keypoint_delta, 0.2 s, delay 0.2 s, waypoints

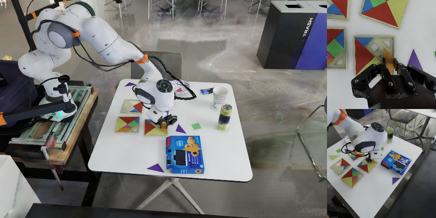R -1 896 900, -2 96 28, 100 1 1, 29. Camera 920, 0 65 76, 100 0 0

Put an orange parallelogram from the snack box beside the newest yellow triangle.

R500499500506501500497500500
